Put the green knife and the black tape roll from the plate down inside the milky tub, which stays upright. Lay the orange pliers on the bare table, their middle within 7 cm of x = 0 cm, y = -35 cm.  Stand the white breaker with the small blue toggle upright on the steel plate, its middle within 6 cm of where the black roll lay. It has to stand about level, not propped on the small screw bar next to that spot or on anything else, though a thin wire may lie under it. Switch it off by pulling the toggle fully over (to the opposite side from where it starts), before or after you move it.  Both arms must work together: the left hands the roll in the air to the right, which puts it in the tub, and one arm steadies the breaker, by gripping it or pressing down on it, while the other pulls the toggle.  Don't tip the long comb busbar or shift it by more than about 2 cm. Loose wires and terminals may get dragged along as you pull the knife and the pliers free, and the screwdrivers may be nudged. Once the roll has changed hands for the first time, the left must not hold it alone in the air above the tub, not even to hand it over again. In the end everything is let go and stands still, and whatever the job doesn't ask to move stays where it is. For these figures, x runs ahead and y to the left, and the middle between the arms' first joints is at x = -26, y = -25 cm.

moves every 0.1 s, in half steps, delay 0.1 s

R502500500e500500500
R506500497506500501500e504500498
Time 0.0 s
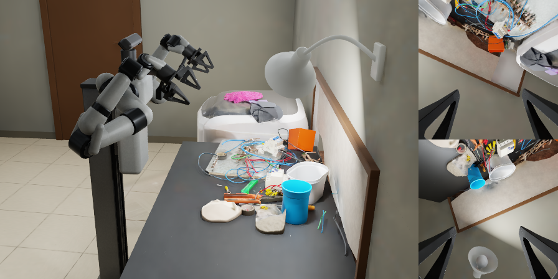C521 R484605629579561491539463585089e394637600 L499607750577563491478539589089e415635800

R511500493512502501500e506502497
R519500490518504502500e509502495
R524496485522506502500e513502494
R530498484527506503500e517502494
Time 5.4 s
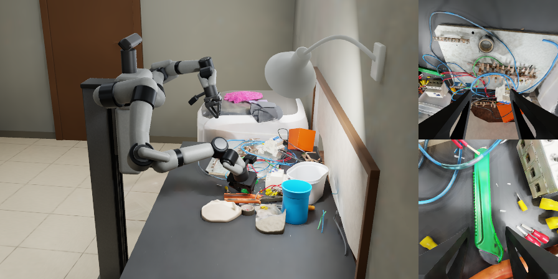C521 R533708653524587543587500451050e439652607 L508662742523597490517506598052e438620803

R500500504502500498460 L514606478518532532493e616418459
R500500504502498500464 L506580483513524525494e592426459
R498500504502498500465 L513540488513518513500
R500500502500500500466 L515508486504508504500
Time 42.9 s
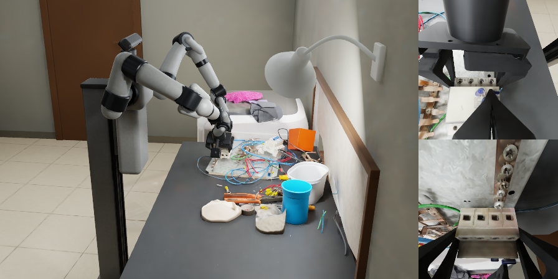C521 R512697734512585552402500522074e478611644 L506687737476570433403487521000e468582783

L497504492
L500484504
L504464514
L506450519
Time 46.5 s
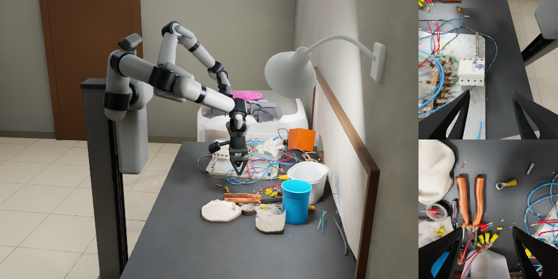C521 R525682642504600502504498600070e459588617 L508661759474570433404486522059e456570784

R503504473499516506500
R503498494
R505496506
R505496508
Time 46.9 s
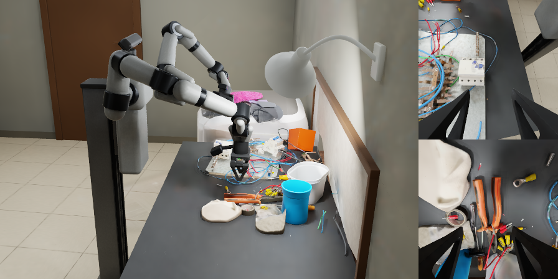C521 R525684634500600499515501599068e459590617 L508661759474570433404486522059e456570784

R505496506
R505496506
R502498504
R502498502
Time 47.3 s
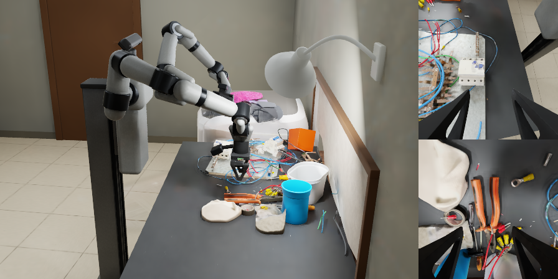C521 R525684635500600500515500599068e460590617 L508661759474570433404486522059e456570784

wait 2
R510516499
R516534498
R524570497
R528594501
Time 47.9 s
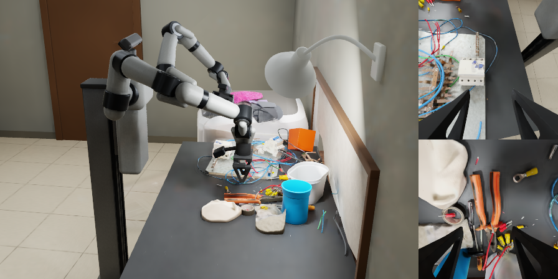C521 R528687634501600499516501599068e462593618 L508661759474570433404486522059e456570784

R519594504
R507584509
R503560508
R502544504
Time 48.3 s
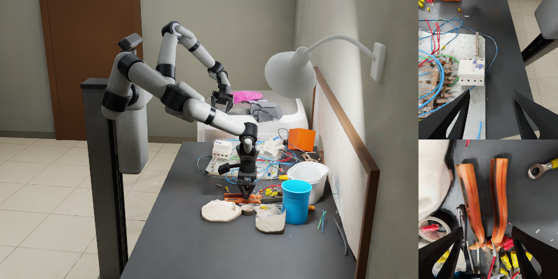C521 R532704634499600500515500599068e468605622 L508661759474570433404486522059e456570784

R500524504
R502508502
R504500502502500498460
R504500500500500498460
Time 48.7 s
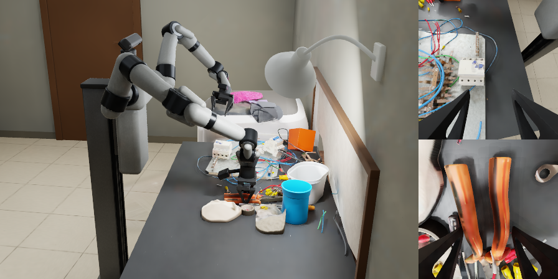C521 R532708635499600500515500599063e469608623 L508661759474570433404486522059e456570784

R504500500500500498460
R502500500500500498460
R502500500500500498460
hold
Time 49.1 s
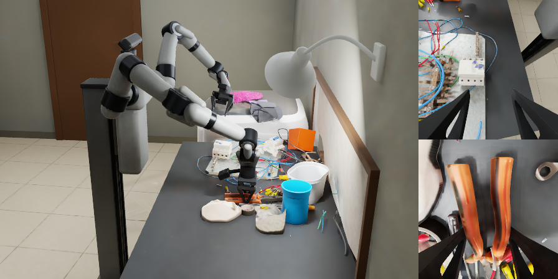C521 R532708635500600500516500599057e469608623 L508661759474570433404486522059e456570784

hold
hold
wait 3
R484494504500500504490
R469486508501500508490
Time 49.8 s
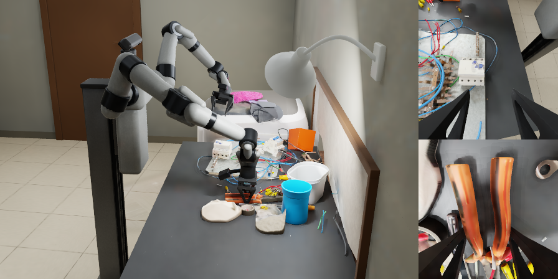C521 R532708635500600500515500599057e469608622 L508661759474570433404486522059e456570784

R450486506501500508490
R446488500
R439490497
R437490497
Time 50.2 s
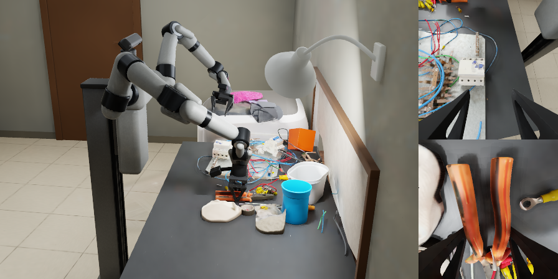C521 R522707638496600502514499599057e464604618 L508661759474570433404486522059e456570784

R436490503498508498490
R437490509498512498490
R440490519498518500490
R442490525498524500490
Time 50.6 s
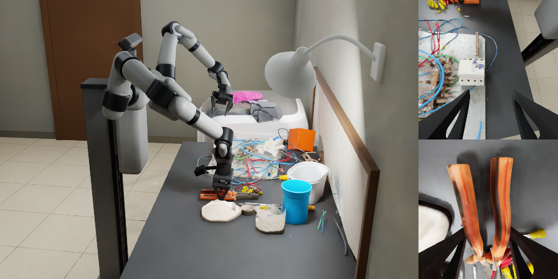C521 R507707642496600502519499598057e456598612 L508661759474570433404486522059e456570784

R449490528498528500490
R455490529498530500490
R463492528498530500490e472496481
R465494530498530500490e476500483
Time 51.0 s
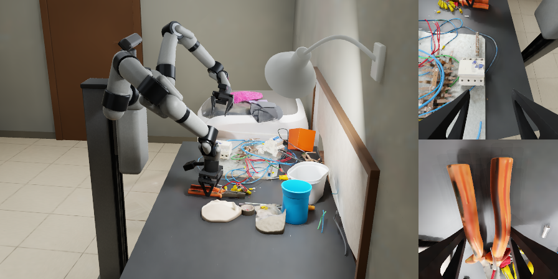C521 R497707649497600502537499593057e450595608 L508661759474570433404486522059e456570784

R467496532498530500490
R465498532498530502490
R465498532500528502490
R465498530500528502490
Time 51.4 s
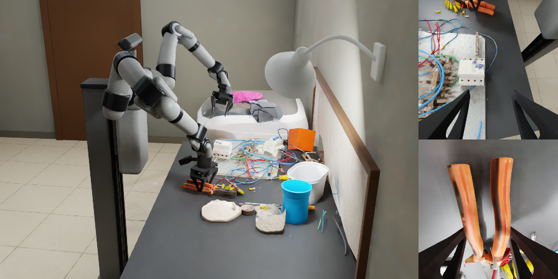C521 R491706656498600503556499583057e447595606 L508661759474570433404486522059e456570784

R467498530498528502490
R465500532498528504490
R467500532498524504490
R467502532500522504490
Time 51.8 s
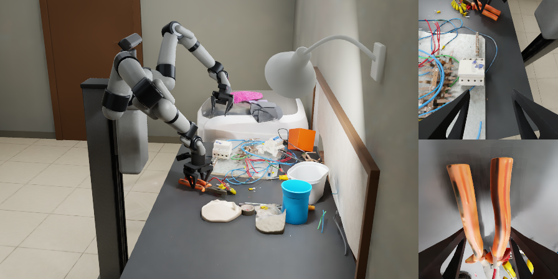C521 R485706662499600502572499570057e447597605 L508661759474570433404486522059e456570784

R473504529498514500490
R477506525496506500490
R484504522498502498490
R490502517498500496490
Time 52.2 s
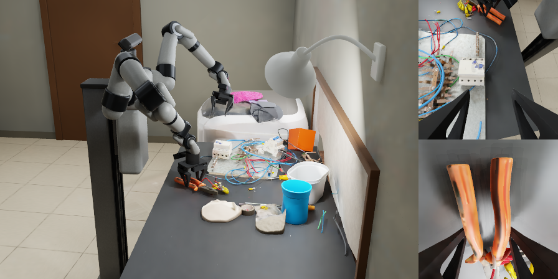C521 R480707666499600500578501562057e449599606 L508661759474570433404486522059e456570784

R497500510
R499500506
R502498504
R500498504
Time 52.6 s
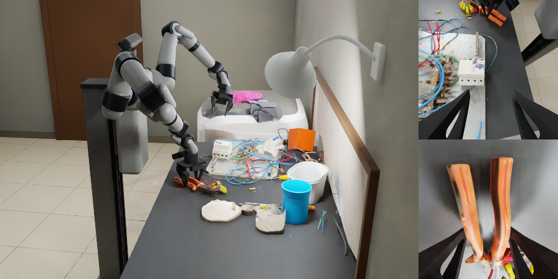C521 R479707667500600499579500562057e450600607 L508661759474570433404486522059e456570784

R500500504
R500498504
R500500502500498500515
R500500502500500500515
R500500500500500500514
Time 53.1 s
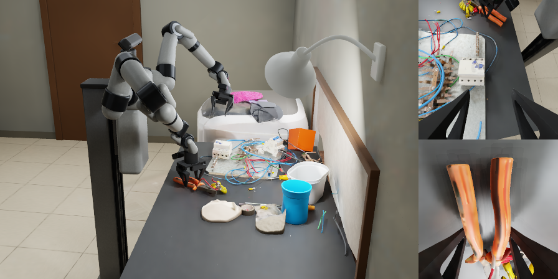C521 R479707668501600499578500562063e450600607 L508661759474570433404486522059e456570784

hold
hold
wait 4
R500482500
R500464500
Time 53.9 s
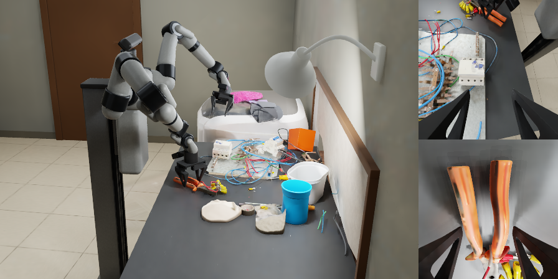C521 R479707668501600500578499563070e449599607 L508661759474570433404486522059e456570784

R500428500
R500404498
R506390497
R504392496
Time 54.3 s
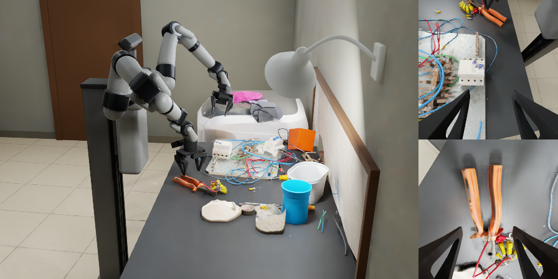C521 R479692669501600500578499563070e444591606 L508661759474570433404486522059e456570784

R501418494
R500442496
R496474496e485474508
R498490500e495482509
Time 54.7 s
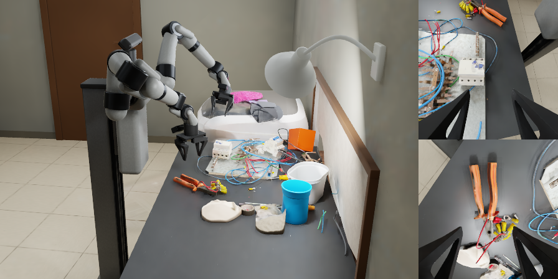C521 R479678668502600499578499562070e435582605 L508661759474570433404486522059e456570784

hold
hold
R496502500
R496502500
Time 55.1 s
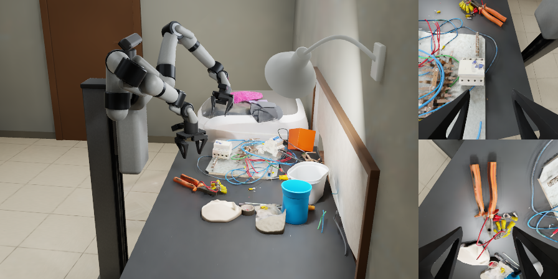C521 R480676668502600499578499563070e434580606 L508661759474570433404486522059e456570784

R496502500
hold
hold
hold
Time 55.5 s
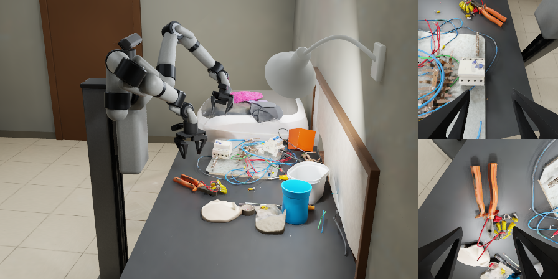C521 R479676668501600499578499563070e434580606 L508661759474570433404486522059e456570784

hold
hold
hold
hold
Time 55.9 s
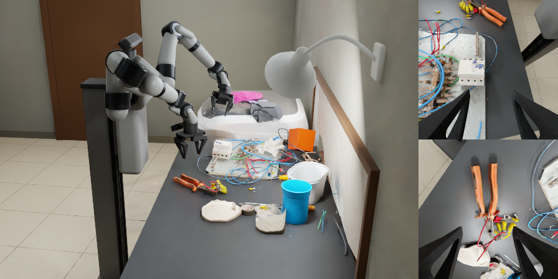C521 R479677668501600499578499563070e434580606 L508661759474570433404486522059e456570784

hold
hold
hold
hold
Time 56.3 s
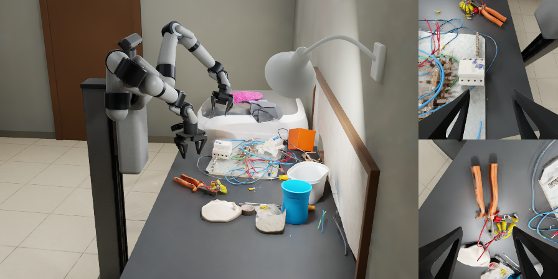C521 R479677668501600499578499563070e434580606 L508661759474570433404486522059e456570784

hold
hold
hold
hold
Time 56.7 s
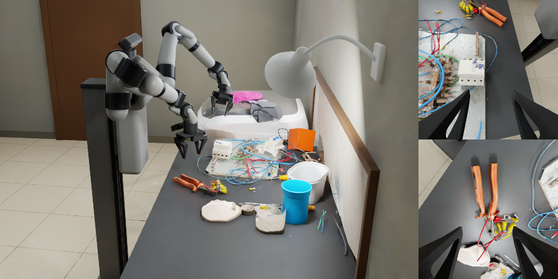C521 R479677668501600499578499563070e434580606 L508661759474570433404486522059e456570784

done
